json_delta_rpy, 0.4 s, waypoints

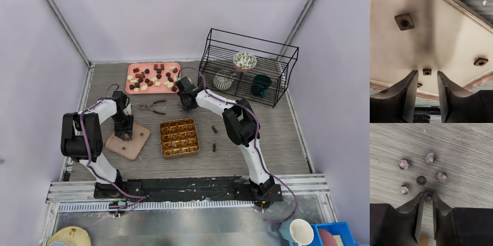R 424 7 19, 46 17 -87, 34 -94 -1, 13. L 252 300 19, -1 -1 -100, 9 -100 1, 29. Camera -133 0 939, 45 2 -89, 2 -100 -1

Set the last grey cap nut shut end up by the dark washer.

{"right": {"position": {"x": 0.1, "y": 0.1, "z": 0.0}, "rotation": {"roll": 0.0, "pitch": 0.3, "yaw": -0.4}, "grip": 0.00}, "left": {"position": {"x": -0.1, "y": 0.9, "z": -1.6}, "rotation": {"roll": -0.1, "pitch": -0.4, "yaw": 0.2}, "grip": 0.34}}
